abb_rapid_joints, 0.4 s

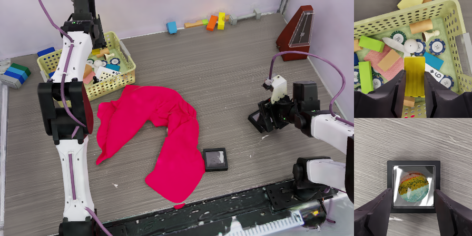R joints -10 59 15 -2 -21 -21, 251 -297 39, 70 25 -66, 33 -94 0, 54. L joints -13 135 128 -36 -8 -8, 600 191 151, 73 -2 -69, -2 -100 1, 25. Camera -232 131 943, 52 -14 -84, -26 -97 0
T_ROB_R: MoveAbsJ [-10.0,59.0,15.5,-2.1,-21.1,-20.5], vmax, fine, tool0;
T_ROB_R: g_MoveTo 54.1;
T_ROB_L: MoveAbsJ [-12.8,135.3,127.9,-36.2,-8.4,-8.1], vmax, fine, tool0;
T_ROB_L: g_MoveTo 25.3;

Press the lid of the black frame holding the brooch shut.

T_ROB_R: MoveAbsJ [-6.7,53.3,18.5,-8.1,-21.7,-22.3], vmax, fine, tool0;
T_ROB_R: g_MoveTo 60.4;
T_ROB_L: MoveAbsJ [-12.6,140.6,124.6,-32.7,-7.6,-8.5], vmax, fine, tool0;
T_ROB_L: g_MoveTo 12.1;
